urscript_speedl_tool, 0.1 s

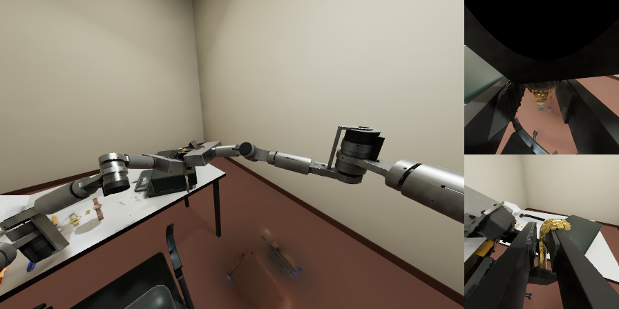R -211 282 568, -88 27 40, 41 0 91, 15. L -208 335 570, 36 51 78, 91 -1 -41, 37. Base. Camera 648, 0 44 90, 100 0 0

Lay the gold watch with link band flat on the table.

speedl(in_tool([0.000, 0.000, 0.000, 0.00, 0.00, 0.00]), a=5) # right
rq_move(209) # right
speedl(in_tool([0.000, 0.000, 0.000, 0.00, 0.00, 0.00]), a=5) # left
rq_move(255) # left
set_base([0.000, 0.000, 0.00])
